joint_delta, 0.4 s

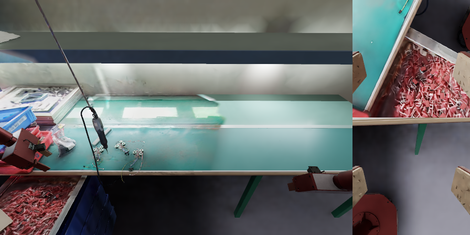R joints 136 -64 -82 -116 30 132 7, 419 -424 187, 41 -1 -91, -3 -100 0, 74. L joints 21 61 -66 -52 -56 100 60, 563 538 136, 15 -32 -93, -90 -44 0, 74. Base. Camera 124 1 708, 79 0 -61, 0 -100 0

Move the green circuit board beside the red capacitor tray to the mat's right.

L500500500500500500500499 B519493500
